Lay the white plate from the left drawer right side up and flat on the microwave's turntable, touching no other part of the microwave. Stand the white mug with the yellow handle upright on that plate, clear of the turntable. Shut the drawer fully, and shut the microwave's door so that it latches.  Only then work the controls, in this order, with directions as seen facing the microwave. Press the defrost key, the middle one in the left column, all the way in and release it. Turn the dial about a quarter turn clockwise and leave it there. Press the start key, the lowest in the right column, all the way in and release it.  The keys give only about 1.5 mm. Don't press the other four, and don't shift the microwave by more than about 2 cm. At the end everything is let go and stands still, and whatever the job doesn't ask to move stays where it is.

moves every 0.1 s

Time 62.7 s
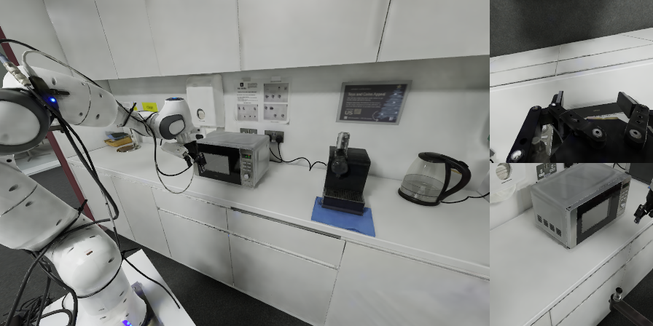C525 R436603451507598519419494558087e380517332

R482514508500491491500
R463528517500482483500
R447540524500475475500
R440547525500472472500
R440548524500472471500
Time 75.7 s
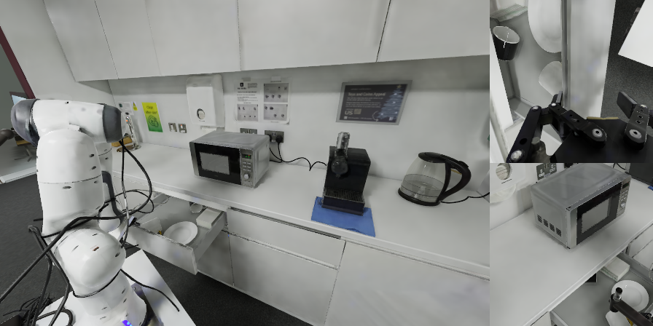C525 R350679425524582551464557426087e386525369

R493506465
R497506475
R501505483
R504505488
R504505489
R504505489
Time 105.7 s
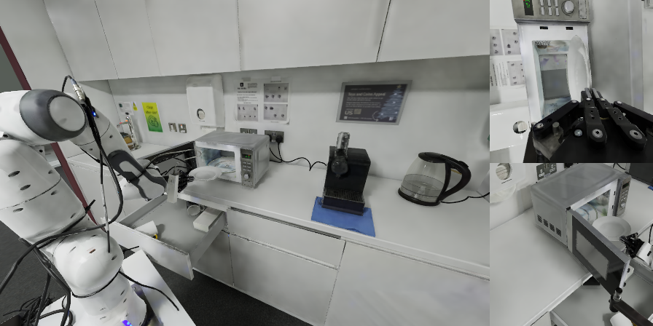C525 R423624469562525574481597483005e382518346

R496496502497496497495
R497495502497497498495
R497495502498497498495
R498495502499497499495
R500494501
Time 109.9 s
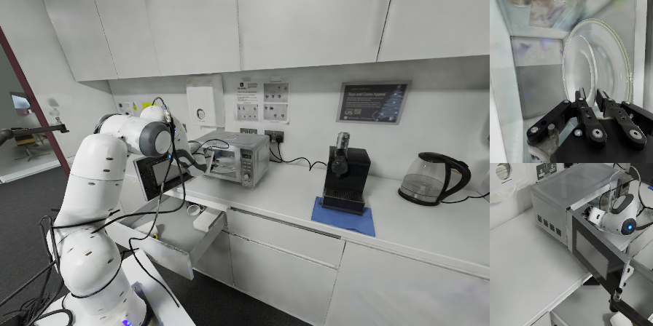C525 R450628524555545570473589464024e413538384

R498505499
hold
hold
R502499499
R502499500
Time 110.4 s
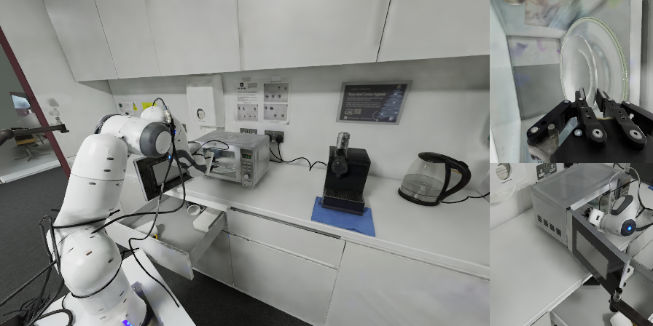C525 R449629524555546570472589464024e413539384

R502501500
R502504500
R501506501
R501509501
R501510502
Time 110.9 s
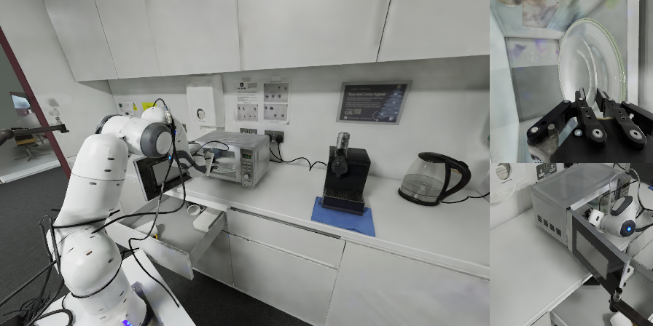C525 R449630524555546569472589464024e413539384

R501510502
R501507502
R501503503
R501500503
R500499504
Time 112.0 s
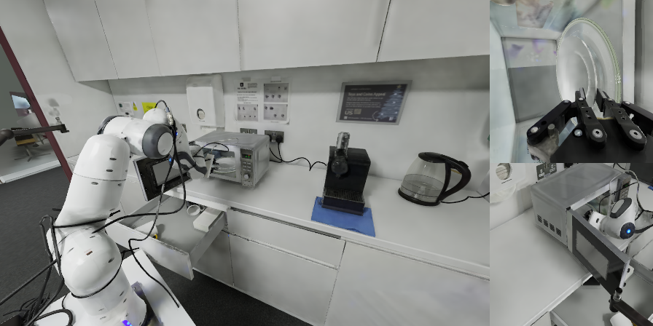C525 R450633524556546570472589464024e414540385

R500500502
R500500502
R501500502
hold
hold
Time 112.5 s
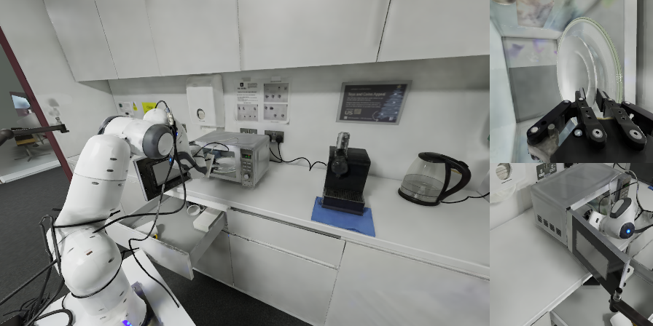C525 R450632524556545570472589464024e414540385

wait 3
R495499494
R490498488
R483494478499500501500
R477489468497500502500
R471483454494499504500
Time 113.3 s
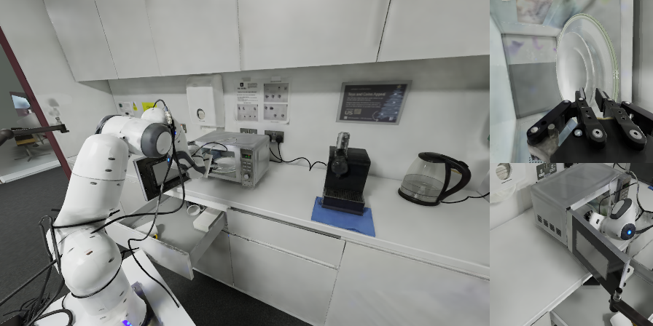C525 R446632523554546570472589464023e412538383

R468480442491498505500
R467485426486491506515
R468492413482484507515
R471503404483487509523
R472511402484492511514
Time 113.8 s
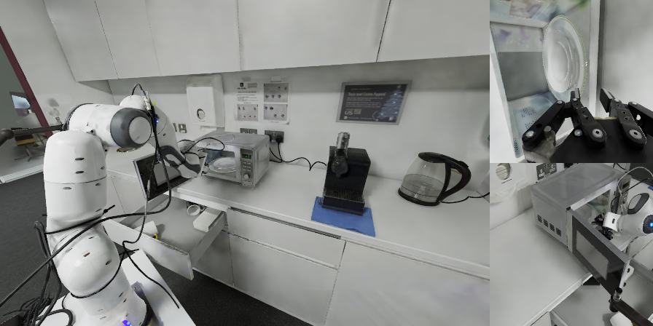C525 R435629502540560570470580448041e405527370

R465521407489506514517
R458528413493518517512
R453534418496528519513
R452536420499535520507
R454536421500540519513
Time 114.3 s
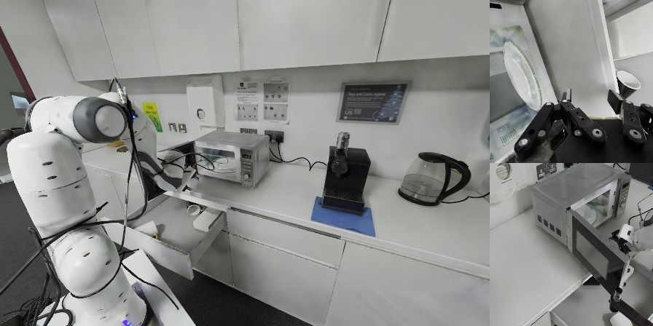C525 R421640480538573557444567452063e397522360

R457536422500542518507
R459535422500542518512
R461535423500542518506
R461534427500542519514
R460533431500542519510
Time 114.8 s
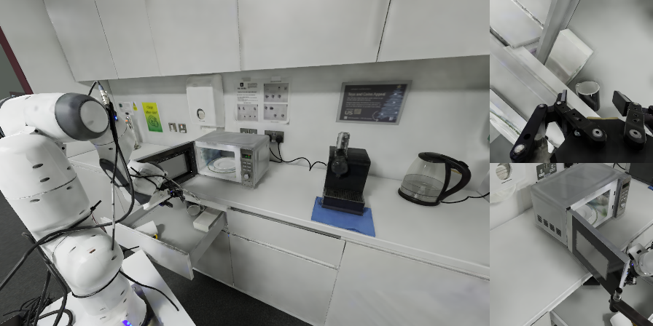C525 R401656454540585534411545494080e388520355

R454529442500542521511
R448526451499542522500
R440521465499541524500
R434518475498541525500
R428517485498541528500
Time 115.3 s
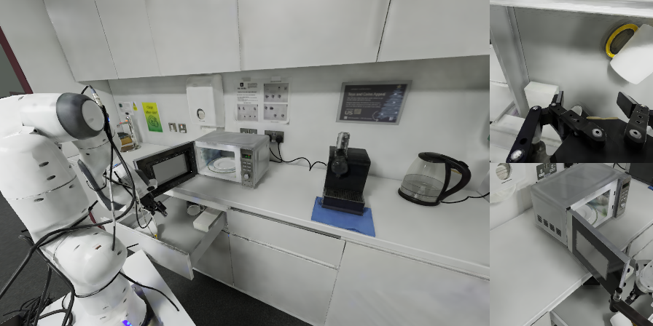C525 R379665441525596516411516542087e384520355

R423518491498541530500
R429521499498536528500
R438525503499532525500
R459535505499522517500
R477544506499513511500
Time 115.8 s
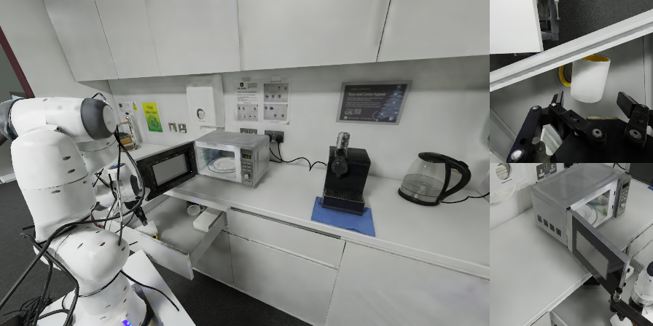C525 R357673440502600510431494572087e385523364

R490536505499507506500
R495525504499504505500
R497512504500502503500
R497503504
R498499503
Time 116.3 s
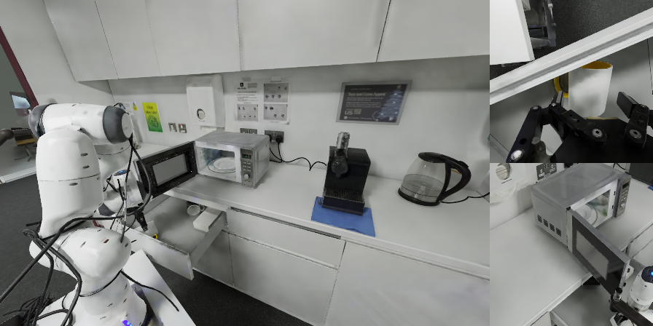C525 R355681441498600508434493575087e388527374

R499498502
hold
hold
R502500499
R501500498
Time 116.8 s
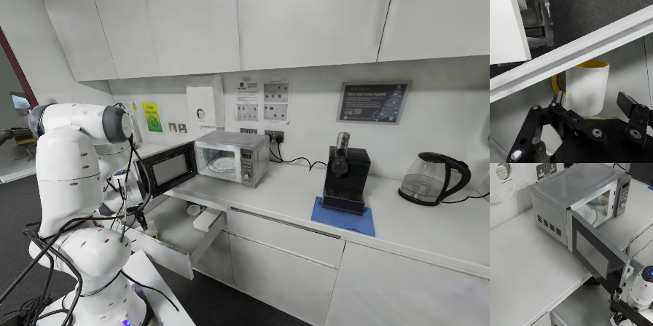C525 R355680442498600509435492575087e388527374

R501500497
R500500497
R500500497
R500500498
hold
hold
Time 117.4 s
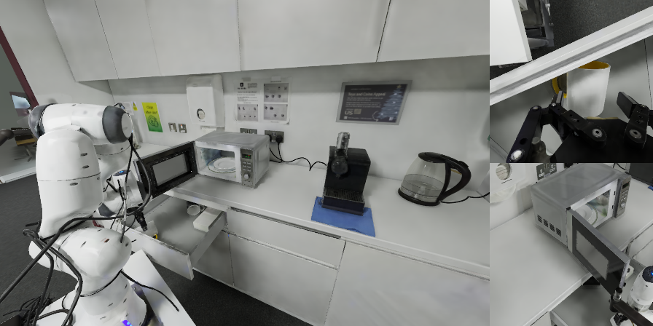C525 R355681441498600509435492575087e388527374

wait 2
R500509503
R500520505
R499528507
R496533508
R496532510
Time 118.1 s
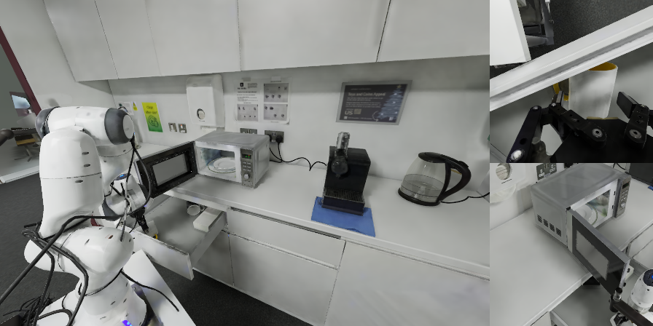C525 R356686441499599510435491575087e387530378

R496529511
R497526510
R498525510
R498524509
R498524509
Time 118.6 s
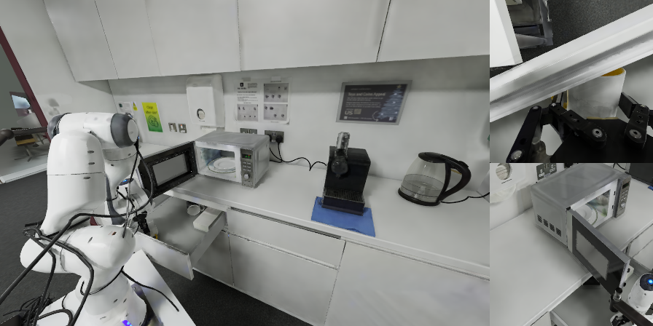C525 R355693442498599510435491575087e385535385

R498519507
R499515507
R499511506
R499508506
R499507506
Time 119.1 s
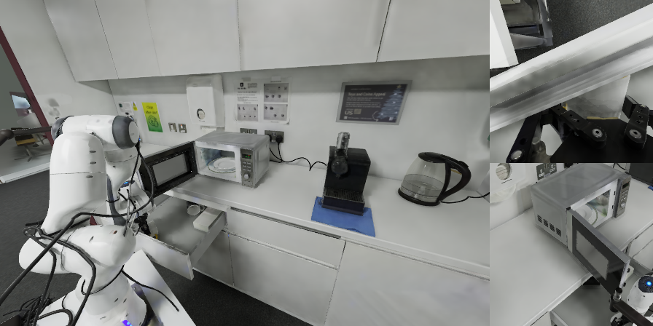C525 R355695442498600509435491575087e384537387

R499507506
R499507505499501500460
R500506504499501500460
R500503502499501500460
R501503500499500500460
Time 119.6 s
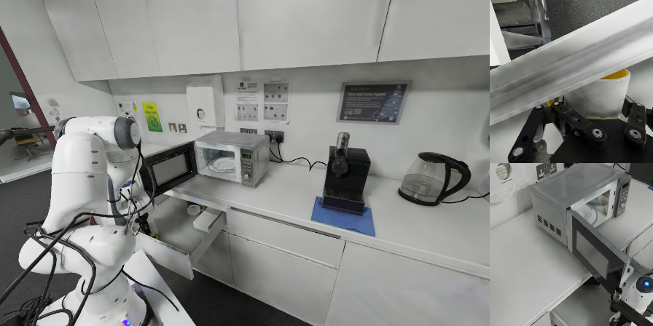C525 R355696444497599510435491576082e384538389

R501503499499500500460
R501503498499500500460
R501503498
R501503498
R501503498
R501503498
R501503498
R501503498
R501503498
R501503498
R501503498
R501503498
R501503498
R501503498
R501487497
R502471496
R511453494502495495490
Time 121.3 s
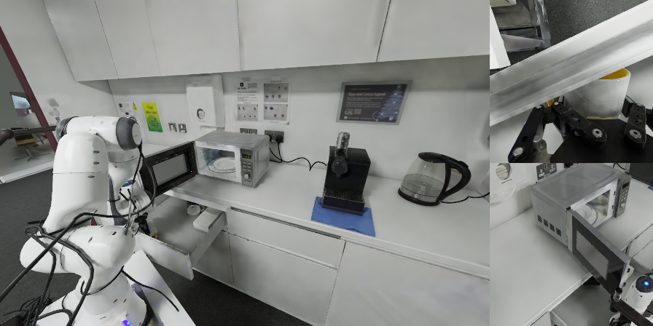C525 R354696444496600509436491576082e385538389

R523438491505488489490
R542425484509477479490
R555418476513468472490
R564415472516463467490
R569415471517461465490
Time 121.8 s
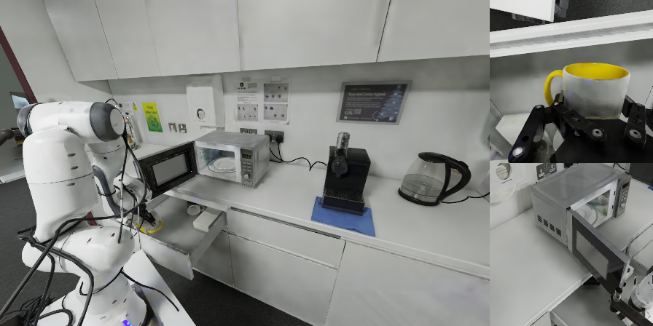C525 R366675443514596523413501550082e385524367

R568419476516462464490
R567423482515462464490
R565431495510462462490
R565439505507463460490
R563449520502464457490
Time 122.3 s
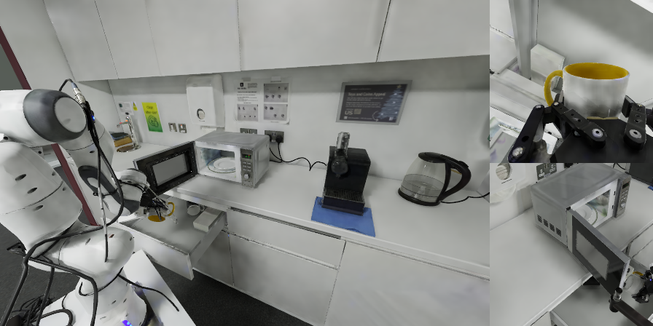C525 R387654442535580548407537506082e384517342

R560458530498466456490
R557464539496467454490
R554467547494467454490
R552470551494467454490
R550472553493468454490
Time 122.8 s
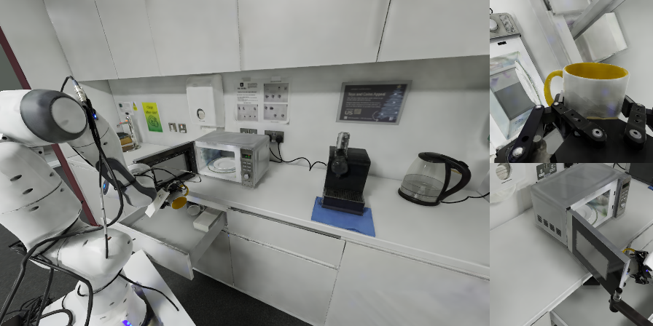C525 R406643456549559564445578470082e385518343

R549473553491470454490
R547473552490472453490
R544471549488475452490
R541469546487477451490
R537467541485481450490
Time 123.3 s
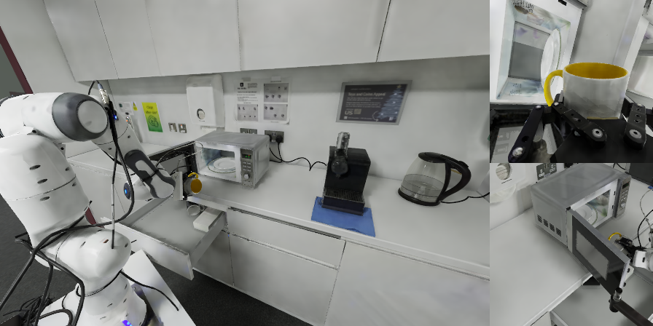C525 R422636473552539576509586450082e389519354

R535465538484484449490
R532463535484487448490
R531461534483489447490
R530461533483490447490
R530461532483490447490
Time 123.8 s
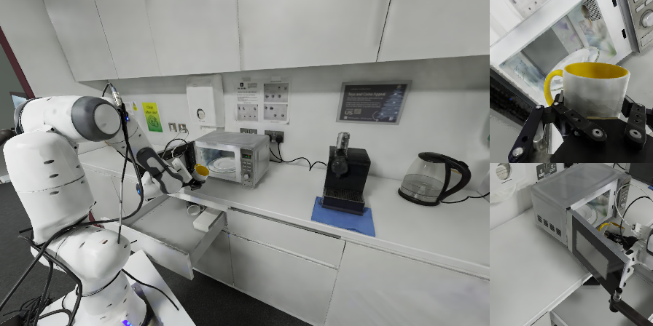C525 R433627485557521580564550441082e392522361

R531461532483490447490
R531461531483491447490
R524468522489495461490
R515476513494498476490
R507482506498500487490
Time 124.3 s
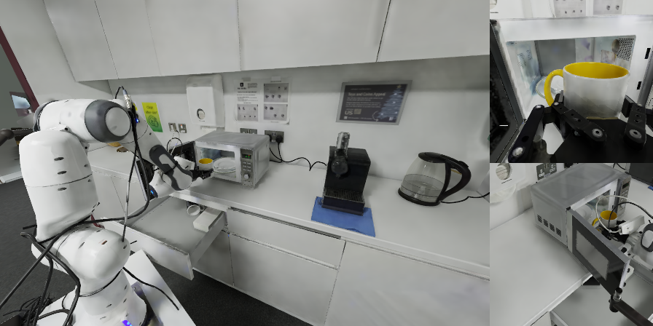C525 R441620494555508583583505445082e395524366

R503484502500500492490
R503483500501501494490
R503483499501501495490
R503485499501501496490
R502488498
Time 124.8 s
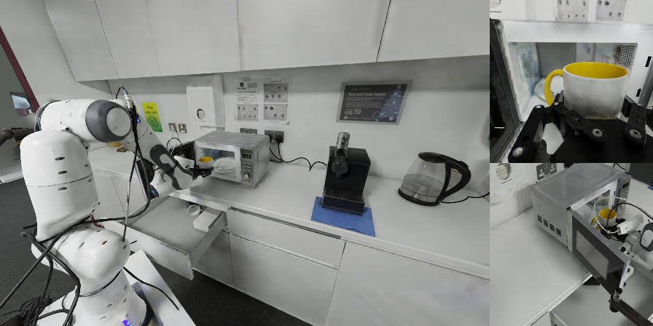C525 R442618495555505583583500445082e395524367

R501492497
R500495496
R499498496
R499501496
R499503496
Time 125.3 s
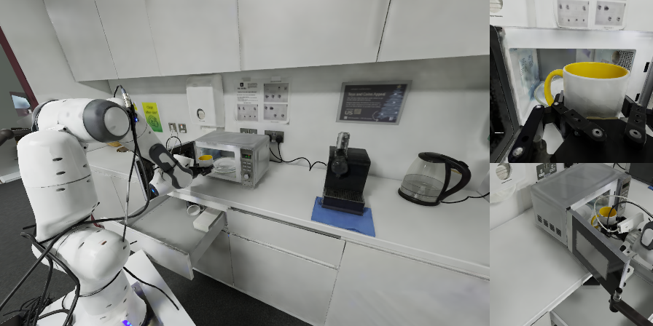C525 R442616495555504583583500445082e395523365

R500503496
R500502497
R500500498
hold
hold
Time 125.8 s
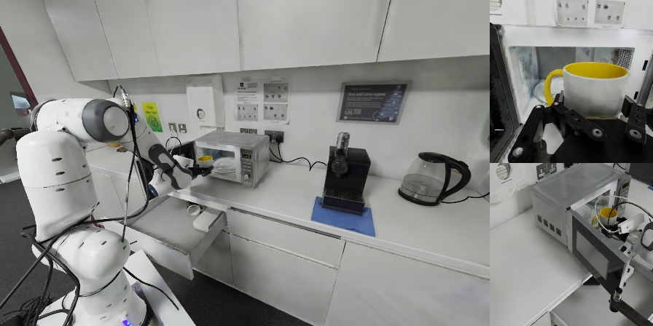C525 R442616494556504583583500444082e395523365

hold
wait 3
R510502521
R520504542
R530507562
R536513576
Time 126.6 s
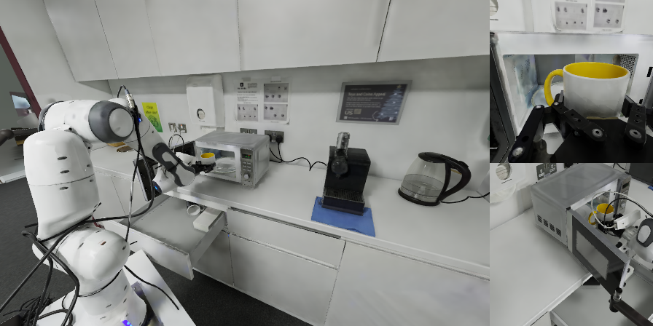C525 R444613499557502582582501443082e396524368

R539520583498498501490
R539523586497498501490
R538524585497497501490
R536524584497497500490
R531527573497496500490
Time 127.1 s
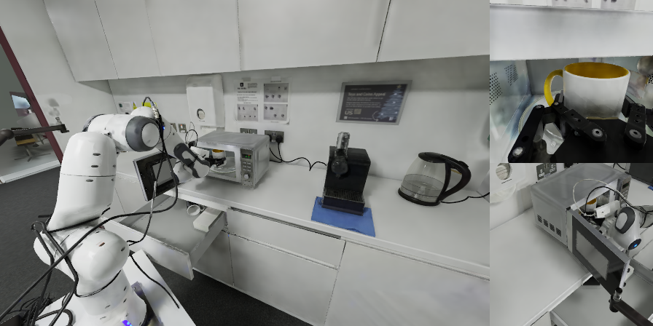C525 R458615526558502581581502442082e405538386

R526529563497496500490
R520531551497496500490
R516531543497497499490e507544535
R510530532497497499490e502536528
R504528523497496499490
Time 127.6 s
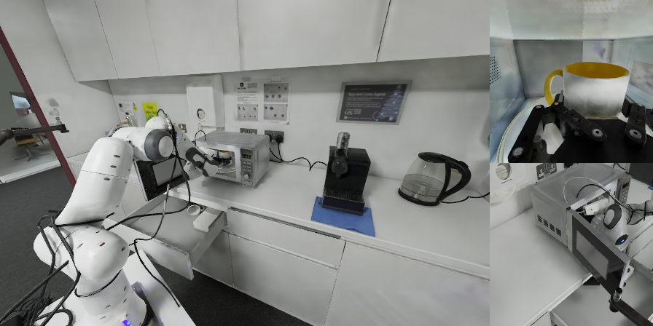C525 R465622539558503581581502442082e409549396

R499523517498496499490
R498518513498496500490
R498514511498497500490
R499511510498497500490
R498512509498497500514
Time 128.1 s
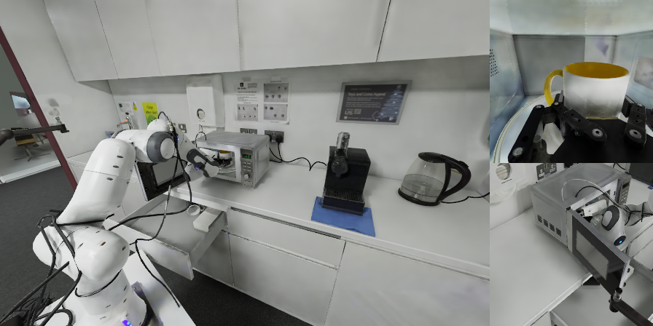C525 R465624540558503582582501442082e409552398

R498513509498497500505
R498512508499497500505
R498510506
R499510503
R500509500
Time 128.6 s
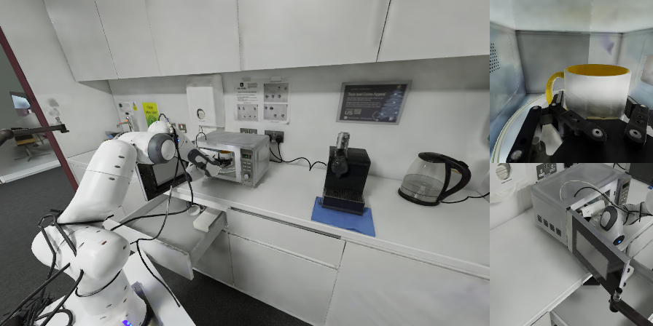C525 R465626543556503583583500444087e408554400

R499506499
R499502499
hold
hold
hold
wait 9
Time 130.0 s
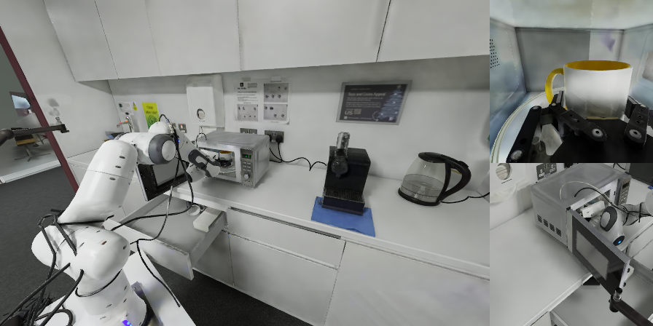C525 R465627543555504583583501445087e409554400

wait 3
R500501498
R500501498
R500501498
R500501498
R500501498
R500501498
hold
hold
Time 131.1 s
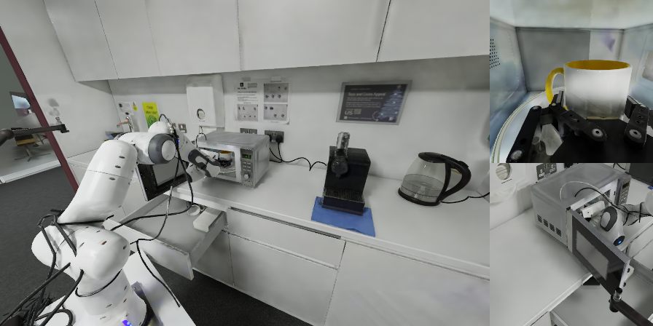C525 R465627543555504583583501445087e408554400

hold
hold
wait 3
R493499488
R485498475
R478496463
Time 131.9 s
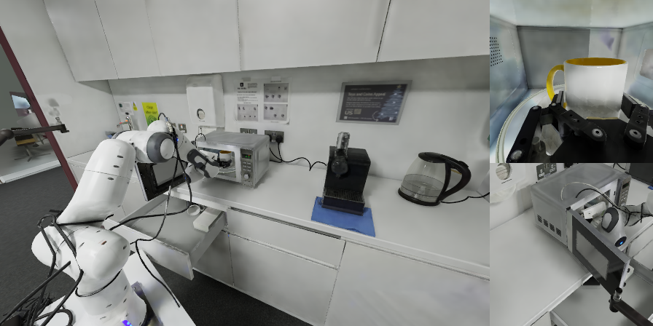C525 R463628540555505583583501445087e408551398

R474493456
R469491444
R466489434
R463489425
R461488418
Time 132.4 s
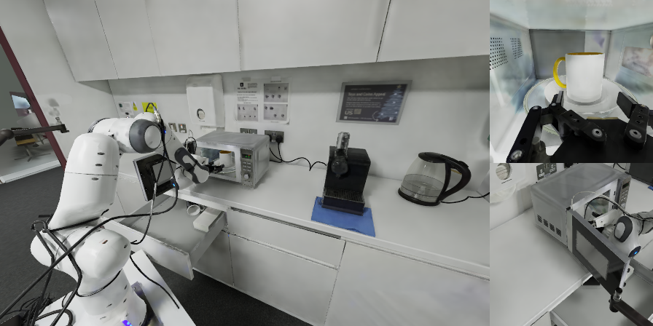C525 R452627521555506584584501445087e402538387

R458488417501502501492
R455488417500503502492
R453488420500504504483
R451488422500505505490
R451488424500506506481
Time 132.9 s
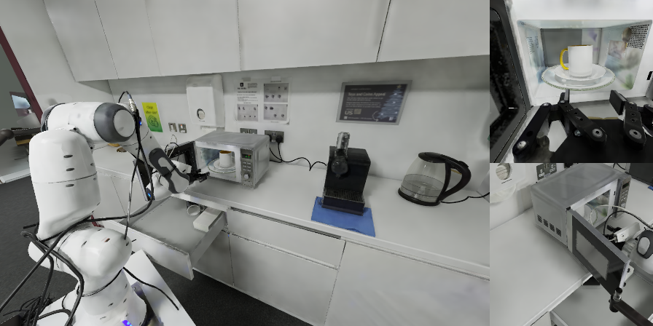C525 R433628493554512583584503445068e393525369

R452488425500507506490
R452487426500507506481
R453486428500507506490
R453486429500506505481
R453486430500506505489
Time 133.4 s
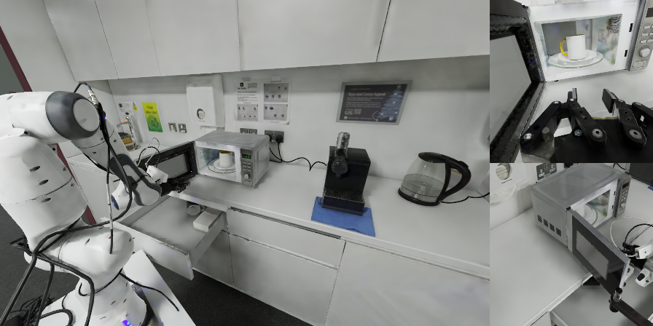C525 R412628467557520580580511440042e385518348

R452487432499506505481
R450488435498506506490
R446492443496507507481
R442497451495507509490
R435504462493507512488
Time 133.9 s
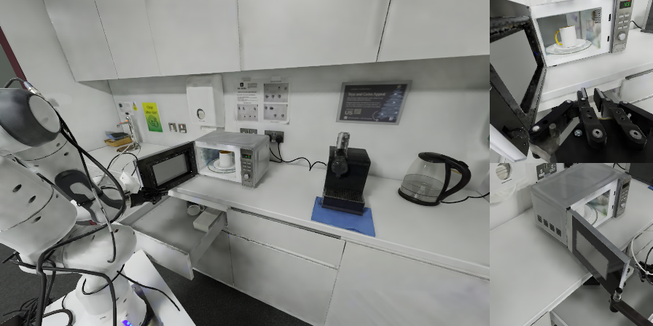C525 R393628443561528574573516434018e380518327

R430511470491508515500
R425519480488509517494
R419524488486510519500
R413529496484511521493
R409535500483512522500
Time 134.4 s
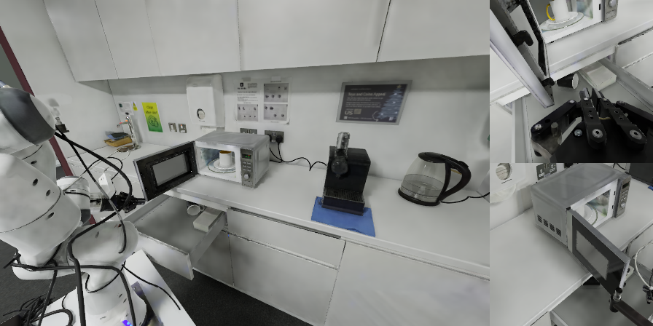C525 R368634433561547563561523424009e380518326

R407540501482512522494
R405543501481512522500
R405545500481511521493
R405545500481511521500
R409547501482505515500
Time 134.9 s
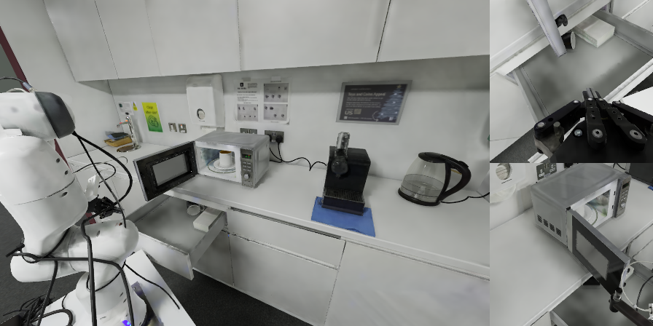C525 R340647430554570547545522414001e373519345

R414549502484499511500
R421553504487490503500
R427556505490484498500
R432556508492478493499
R436556510494476490499
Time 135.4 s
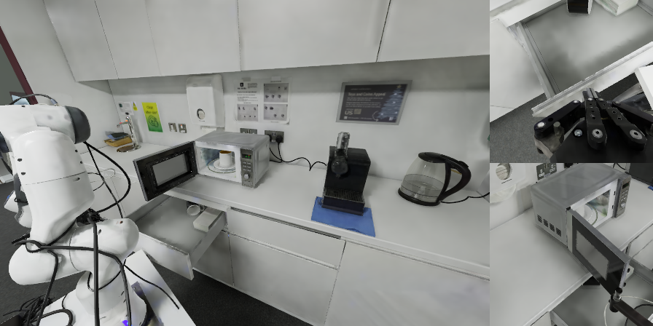C525 R317663430545576547561513422001e364527365

R439555511495475488499
R441554513495475487499
R457542518496481490499
R472531523497488492499
R487518529497494495499
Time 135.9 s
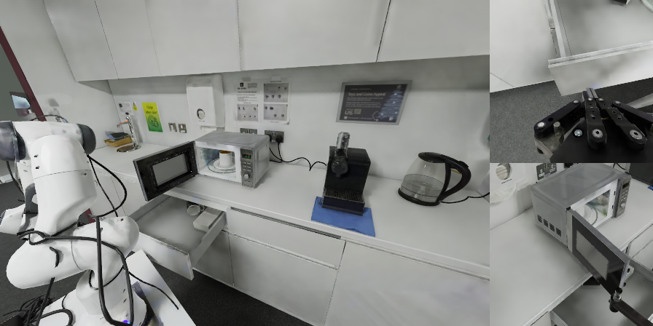C525 R304678432540573556580504440001e354539378

R495509531498497496499
R501505535499499497499
R504505538
R513506553501499496499
R520508568502499495499
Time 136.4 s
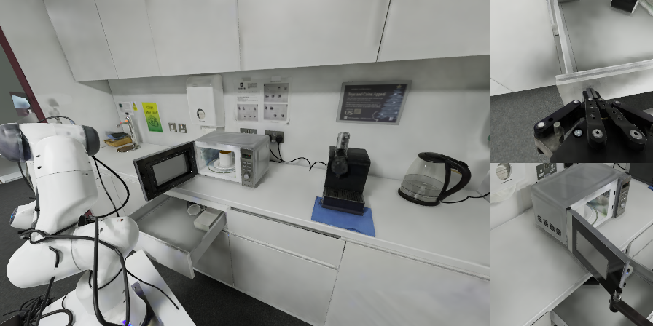C525 R307678442541570558581502441000e355541381

R528508584504500494499
R534508596505500494499
R536508601505501494499
R536508600505500494499
R534509597505500494499
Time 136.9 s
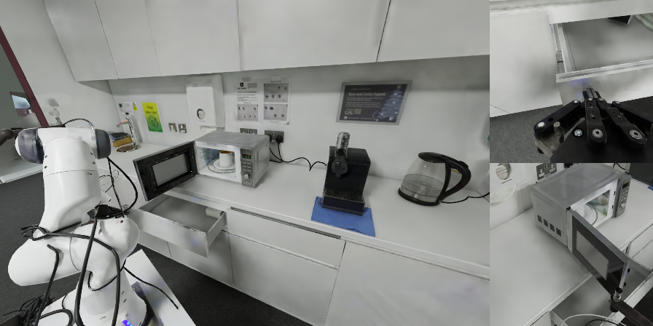C525 R321678470545562564581502441000e358546389

R533509595505500494499
R532509593505500494499
R532510592505500494499
R527510583504500494499
R523510574503499495499e497539524
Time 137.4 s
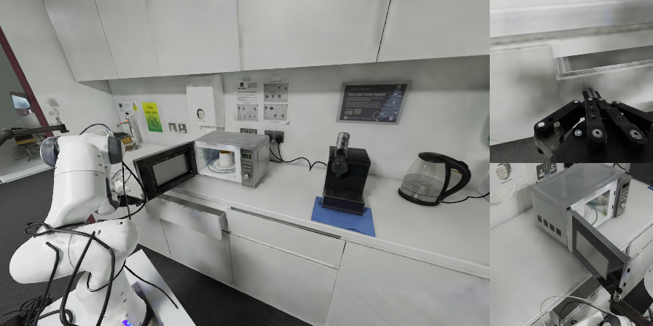C525 R334678498550553568580502440000e360555398

R516510561502499496499e496534519
R511510550501499497499
R506510539500499497499
R503510532
R501510529
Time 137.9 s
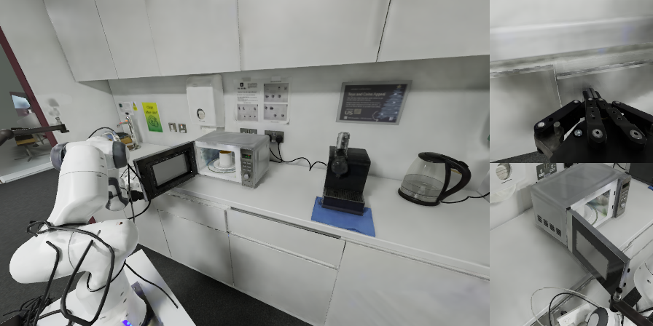C525 R339678510552550569580502439000e361561401

R502509528
R503509528
R505509529
R504508525
R502508522
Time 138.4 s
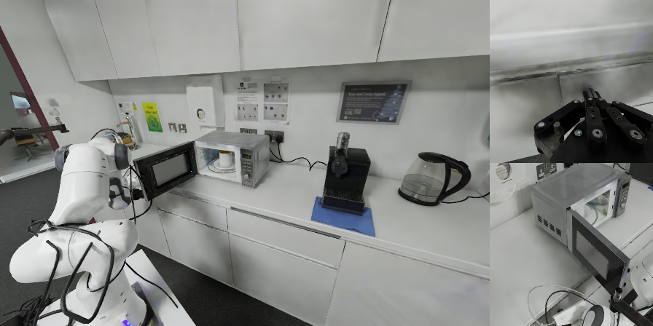C525 R341678514552550569580501440000e361563403

R500508518
R500508516
R500508516
R500508516
R501506516
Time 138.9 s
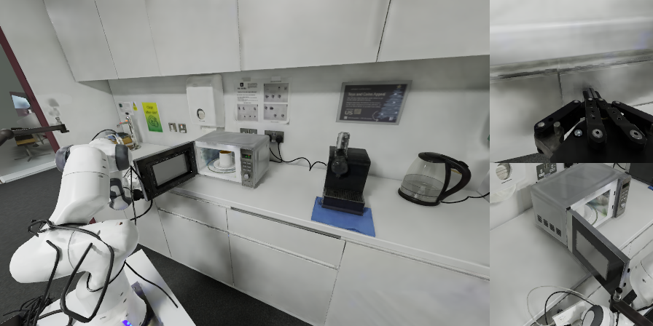C525 R341680514551551569580500440000e361564403

R500500500
R500500500
hold
R500498500
R500497500
R500497500
R500497500
R489493484
R478489469
R481473452499506501499
